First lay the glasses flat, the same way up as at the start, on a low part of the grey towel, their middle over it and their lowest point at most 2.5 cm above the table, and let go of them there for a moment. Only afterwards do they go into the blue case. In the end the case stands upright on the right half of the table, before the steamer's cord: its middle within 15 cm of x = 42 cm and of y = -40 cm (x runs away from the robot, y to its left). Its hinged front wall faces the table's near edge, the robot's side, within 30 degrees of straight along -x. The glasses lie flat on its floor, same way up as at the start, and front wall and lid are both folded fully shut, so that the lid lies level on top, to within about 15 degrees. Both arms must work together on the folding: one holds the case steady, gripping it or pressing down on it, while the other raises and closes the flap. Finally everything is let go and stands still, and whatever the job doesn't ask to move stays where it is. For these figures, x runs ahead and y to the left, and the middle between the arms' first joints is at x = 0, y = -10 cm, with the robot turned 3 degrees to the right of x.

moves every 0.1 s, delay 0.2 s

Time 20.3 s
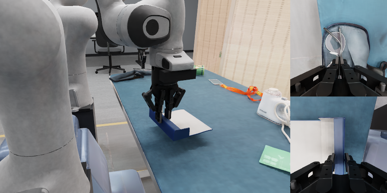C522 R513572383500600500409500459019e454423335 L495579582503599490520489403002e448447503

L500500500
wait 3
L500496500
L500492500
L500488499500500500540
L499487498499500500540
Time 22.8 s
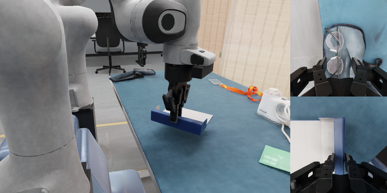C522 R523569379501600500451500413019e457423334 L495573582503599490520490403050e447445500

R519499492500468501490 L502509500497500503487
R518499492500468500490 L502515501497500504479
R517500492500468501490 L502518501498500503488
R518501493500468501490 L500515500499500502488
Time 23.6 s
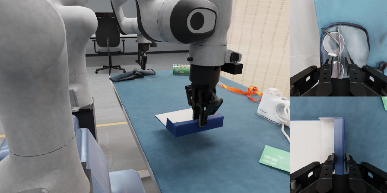C522 R539568373500600500544499410019e467424335 L495580581499599486520486403025e450449504

R518504493501468501490 L500502501
R519506492500469501490 L500501501500500501475
R519506493500469500490 L501501501500500501475
R518508492500468500490 L500501501500500501478
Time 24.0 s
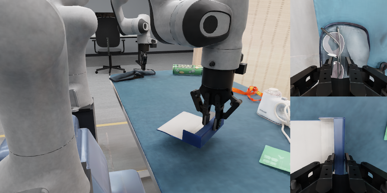C522 R547570370500600500581500442019e472425336 L495581581499599486520486403024e450450505

R518510492500468500490 L500501501500500500487
R519518492500469501490 L500496500500500500491
R520524493501469501490 L500491500500500500491
R513523496501480501490 L500481500500500500491
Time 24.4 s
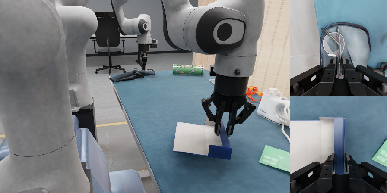C522 R554574367501600499599499486019e479428339 L495581581499599486520486403009e450450504

R506517498501492500490 L500475499
R500507502 L500473499
R499504502 L500475498
R498504502 L500486498
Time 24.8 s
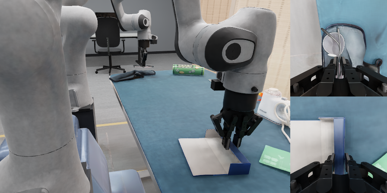C522 R559582365500600500599500510019e488432342 L495573582499599486520487403009e449447502

R498504502 L500495498
R498504502 L500502499
R498504502
R498504502
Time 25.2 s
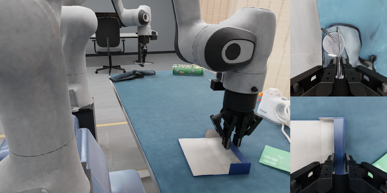C522 R559582365500600500599500510019e488432342 L495569581498599486520487403009e448444500

R498504502
R498504502
R498504502
R498504502500499500521 L502496486500503499491
R498504502500499500521 L505492473500506498491
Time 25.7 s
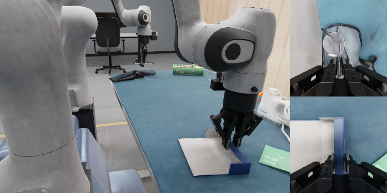C522 R559582365500600500599500510019e489432342 L495569582499599486520487403009e448444499

R498504502500500500521 L509486452501509497491
R500500500500501500512 L511484441502512496491
R500490499 L511487434502513496491
R499484499 L511490435502513496491
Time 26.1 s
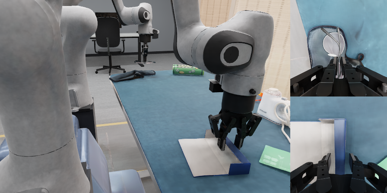C522 R559583365500600500599500510038e489432342 L498565568500599486509486401009e446438491

R500474497502500505500 L511495437502513496491
R500470495503499509500 L512497436503513495491
R504477491507500516488 L512500435503513495491
R504488490508500520488 L511501435503513496491
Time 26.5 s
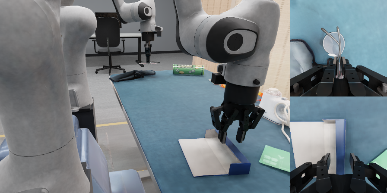C522 R558576365496600501599504511040e486430340 L504561541503599488488489401009e442429474

R505499489509500523484 L512501436502513496491
R508499489509500522492 L512500437502513496491
R507497490509500522485 L512500436503513496491
R506496489509500522492 L511501436503513496491
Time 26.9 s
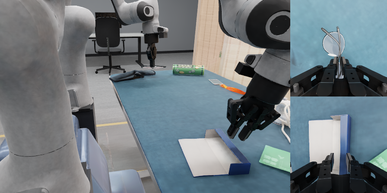C522 R559571360468594512594530512023e491433337 L509561514507599491468493405009e438424459

R506500489509499522487 L512501435503513496491
R507502489509499522492 L512501437503513496491
R507507491506500517491 L512501437503512496491
R506511494504500512500 L512501436503512497491
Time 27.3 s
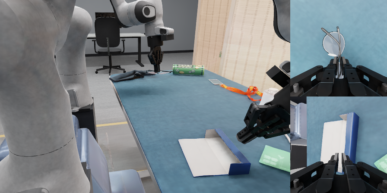C522 R561570355441577523580557518006e506443335 L515561487510599493449499414009e433423447

R502509499502500505500 L512501436504513497491
R500506501 L513500436504513496491
L512501436503512496491
Re500499493 L511501437503512497491
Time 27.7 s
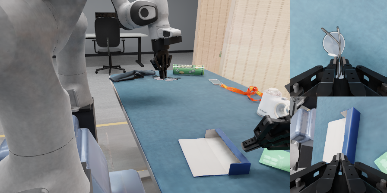C522 R563574353430566527571567522001e517454333 L520561460513599495433505426009e429423441

Re500499492 L513501436504513497491
L515502436504513497491
L514502436504512497491
L514502437504512498491
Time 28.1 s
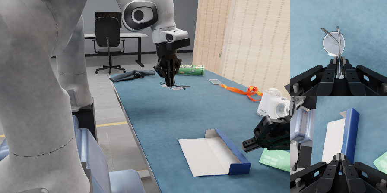C522 R563575353430566527572566522001e517454331 L525561433517598497420512441009e430424438

L514502437504513498491
L513503444503511498491
L510503463502507499491
L509504467502507499491
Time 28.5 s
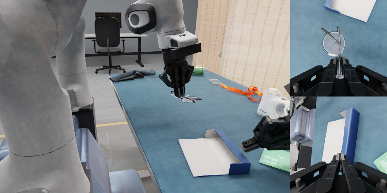C522 R562575353430566527572567521001e517454331 L530562407520598499411518458009e439425439

L507504474502506499491
Re500500493 L509508455503507498491e544515517
Re500500492 L512513447504511498491e553523509
L515519433504512497491
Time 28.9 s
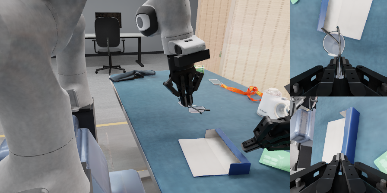C522 R562575353430566527572567522001e517453331 L533564392521598500407520469009e453428445

L514520446504510498491
L513516459504508497491
L509511474502505498491
L506509481501503499491
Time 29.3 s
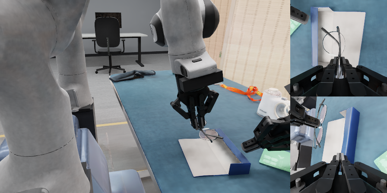C522 R562575353430566527571567522001e517453329 L537571370524597502404524485009e472438444

L503504492
L503500498
hold
hold
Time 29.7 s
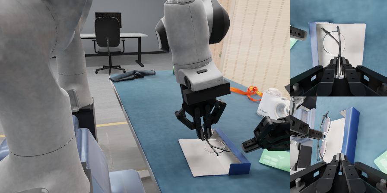C522 R562575353430566527572567521001e517453329 L539573363525597502404525490009e477443441

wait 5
L501503500
L502506499
L502506499
L503507498
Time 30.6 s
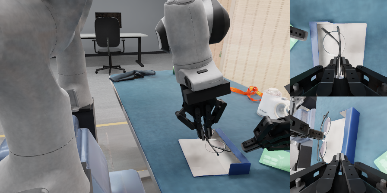C522 R562575353430566527572566521001e517453329 L540574363526597502404526490009e477443441

L503506498
L502506498
R500502500 L502506498
R500504500 L504506499
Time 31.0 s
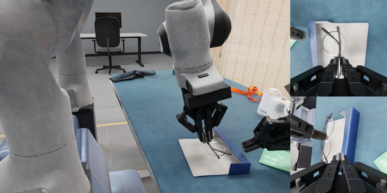C522 R562575353430566527572567521001e517454329 L540576363526597502404526490009e479444441

R500505500 L503506499
R500504500 L502507498
R501503500e502502494 L503506498
R501502500e502502493 L503505498
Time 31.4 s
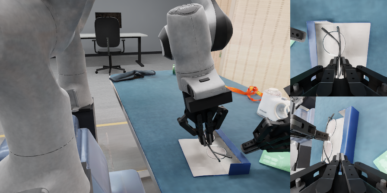C522 R562576353430566527572567521001e517454329 L541578363525597502404526490009e481446441

R501504499 L503507498500501500491
R500505499 L502507499
R500500500 L500500500
L500500500
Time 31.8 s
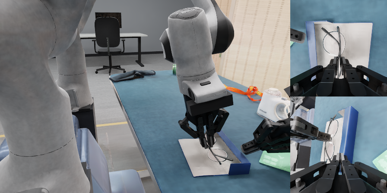C522 R563576353430566527572566521001e518454327 L542580363526597502404526490009e482447441

hold
L498502500
R500502500
R500504500
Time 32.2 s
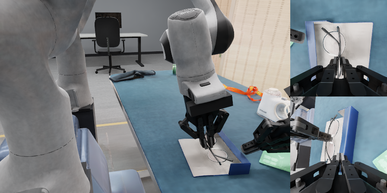C522 R563576353430566527572567521001e518454327 L542580363526597502404526491009e482447440

R500504500
R500504500
R500504500
R500504500
R500504500
R500504500
R500504500
R500504500
R500504500 L504502500
R500504500 L507505500
R500504500 L511507500
R500504500 L513507500
R500504500 L514504500
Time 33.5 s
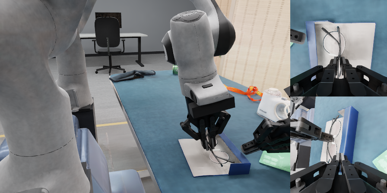C522 R563576353430566527572567521001e518455327 L544582363525597502404525490009e483449440

R500504500 L513502501
R500504500 L509501501
R500504500 L508501501
R500504500 L505501501
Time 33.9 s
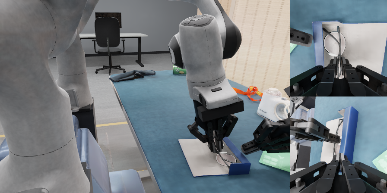C522 R563576353430566527572567521001e518455327 L549583363526597502404526490009e486452440

R500504500 L504501501
R500504500 L502501501
R500504500
R500504500 L500500501501500500514
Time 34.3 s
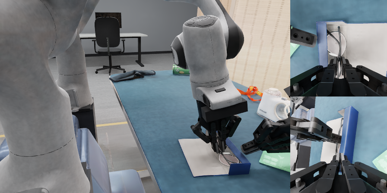C522 R563576353430566527572567521001e518455327 L551584363526597502404526490009e487452441

R500504500 L500500501501500500509
R500504500 L500500501501500500509
R500504500
R500504500
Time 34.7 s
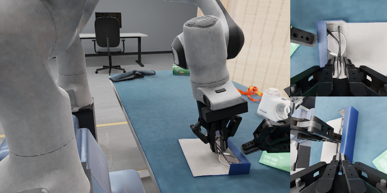C522 R563576353430566527572567521001e518455327 L551584364526597502404526491018e487452440

R500504500
R500504500
R500504500
R500504500
R500504500
R500504500 L499500500
R500504500
R500504500 L497495500
R500504500 L496490499
R500504500 L490482500500500501500
R500504500 L486478501
R500504500 L474486504499501507493
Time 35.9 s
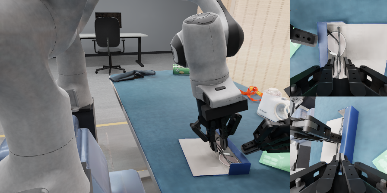C522 R563576353430566527572567521001e518455327 L550581363526597503404526491018e485451441

R500504500 L465495505499500511493
R500504500 L474502505499500509495
R500504500 L477501504499500507494
R500504500 L472500502499500508494
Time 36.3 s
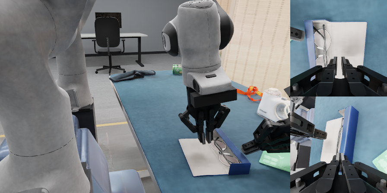C522 R563576353430566527572567521001e518455327 L540577364516599502402516491011e481446444

R500504500 L472501504500501508495e494494504
R500504500 L481503504500500506500
R500504500 L485505502499500505500
R500504500 L484508501499500504500
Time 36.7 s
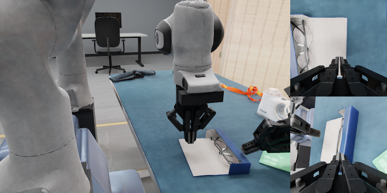C522 R563576353430566527572567521001e518455327 L530578366506600501401506491005e480445446

R500504500 L488506500499500503490
R500504500 L493506499
R500504500 L495506499
R500504500 L496507500
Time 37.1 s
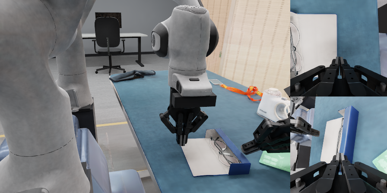C522 R563576353430566527572567521001e518455327 L525581366501600501400501491002e481445446

R500504500 L497507499
R500504500 L497507499
R500504500 L497507499
R500504500 L498504499
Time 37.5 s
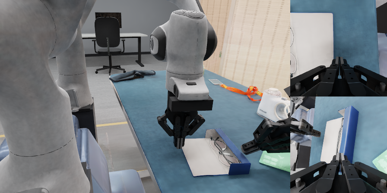C522 R563576353430566527572567521001e518455327 L523583366500600501400500491002e482446446

R500504500 L499502499
R500504500
R500504500
R500504500
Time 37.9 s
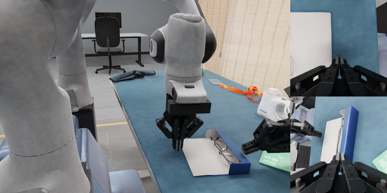C522 R563576353430566527572567521001e518455327 L522584366500600500400500491002e482447446

R500504500
R500504500
R500504500
R500504500 L501502500
R500504500 L503503500
R500504500 L503505500500500501499
R500504500 L503505500
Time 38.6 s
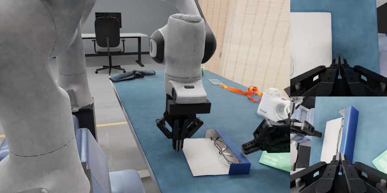C522 R563576353430566527572567521001e518455327 L522585366501600500400501491002e482447446

R500504500 L501505500
R500504500 L501505500
R500504500 L500506499
R500504500 L500500500
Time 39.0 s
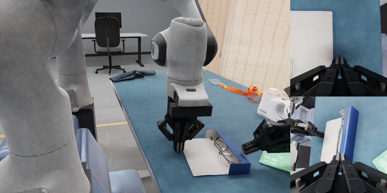C522 R563576353430566527572567521001e518455327 L523586366500600500400500491002e484448446

R500504500
R500504500 L500499500
R500504500
R500504500 L504499501
R500504500 L509498501
R500504500 L508499501
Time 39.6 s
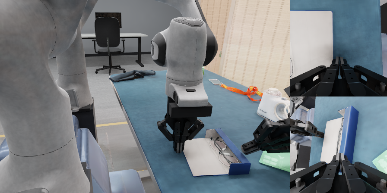C522 R563576353430566527572567521001e518455327 L523586366500600500400500491002e484448446

R500504500 L504500500
R500504500 L504496500
R500504500 L504493500
R499504500 L505489500
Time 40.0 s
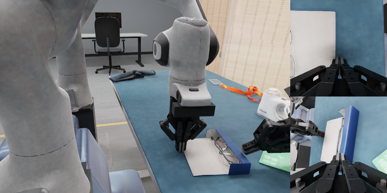C522 R563576353430566527572566521001e518455327 L525586367500600500400500491002e484449446

R499504500 L507485500
R499504500 L510482500
R499504500 L512481501
R499504500 L516482501
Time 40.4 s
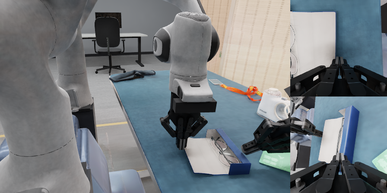C522 R563576353430566527572566521001e518455327 L525583367499600500400499491002e483447447

R499504500 L518484502
R499504500 L518489502
R499504500 L516493502
R499504500 L512497502
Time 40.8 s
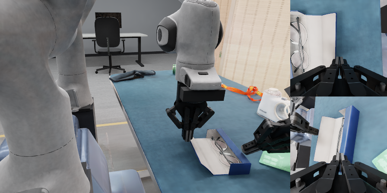C522 R563576353430566527572566521001e518455327 L529576367500600500400500491002e481445448

R499504500 L508499502
R499504500 L506501502
R499504500 L506502502
R499504500 L507502502
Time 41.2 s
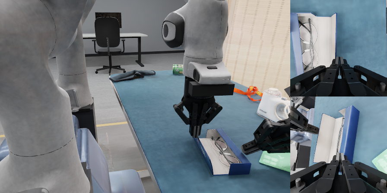C522 R563576353430566527572566521001e518455327 L534574367501600500400501490002e481445449

R499504500 L506502502
R499504500 L502503502
R499504500 L499503502
R499504500 L498503502
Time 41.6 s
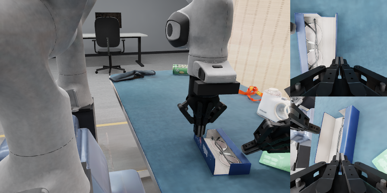C522 R563576353430566527572566521001e518455327 L537574367501600500400501490002e481446449

R499504500 L498503502
R499504500 L498503502
R499504500 L498503502
R499504500 L498503502
R499504500 L498503502
R499504500 L497496502
R499504500 L495489503
R499504500 L498489503501501501514
R499504500 L502492502501501501509
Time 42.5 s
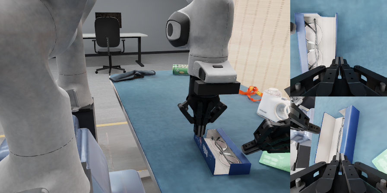C522 R563576353430566527572566521001e518455327 L536573367500600500400500490002e481446449

R499504500 L504501501500500501528
R499504500 L506504500499500501520
R499504500 L505509501500501500518
R499504500 L504513499500501500509
